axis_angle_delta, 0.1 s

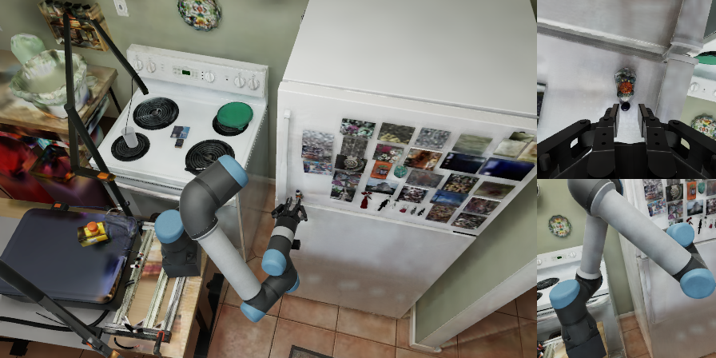R 469 19 301, 33 92 -21, -93 28 -23, 22. Camera 326 -713 1481, 4 58 -81, 100 -6 0

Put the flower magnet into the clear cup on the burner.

position: 0.6 0.4 0.0; rotation: 1.00 -0.03 -0.05 0.3; gripper: 2.2
